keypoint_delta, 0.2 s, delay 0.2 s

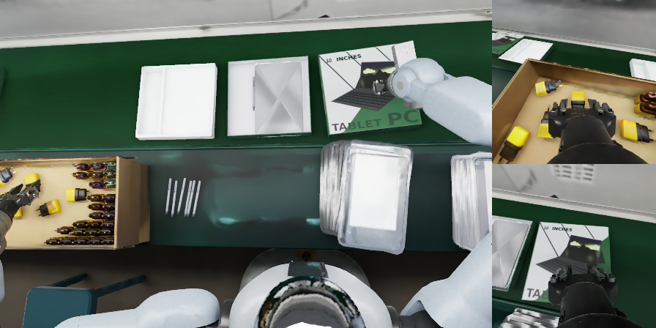R 241 1088 477, -6 93 37, 99 -1 17, 33. L -793 1024 205, -16 75 64, 97 1 24, 55. Camera 1192, -14 96 23, 99 14 0

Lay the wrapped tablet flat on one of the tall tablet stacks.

R500500500496500499505500501 L502488499505501501497502499
